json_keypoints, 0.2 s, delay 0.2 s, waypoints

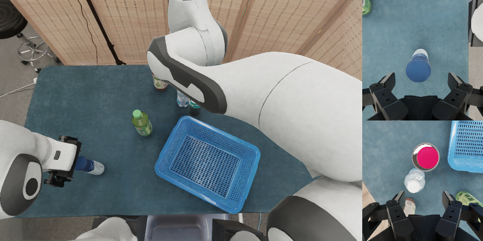R 571 41 239, -1 1 -100, -95 30 2, 62. L 238 366 206, 1 0 -100, -100 1 -1, 85. Camera 178 14 850, 36 3 -93, 10 -100 1
{"right": {"points": [572.8, 39.2, 359.1, 610.3, 28.6, 238.5, 532.3, 53.1, 239.7]}, "left": {"points": [237.2, 366.2, 326.3, 185.7, 366.4, 205.9, 290.6, 365.3, 206.7]}}

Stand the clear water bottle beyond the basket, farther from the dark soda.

{"right": {"points": [591.3, 44.1, 330.2, 630.1, 31.2, 210.1, 552.0, 56.4, 210.2]}, "left": {"points": [239.0, 365.9, 327.0, 187.1, 365.8, 206.7, 292.1, 366.2, 207.2]}}
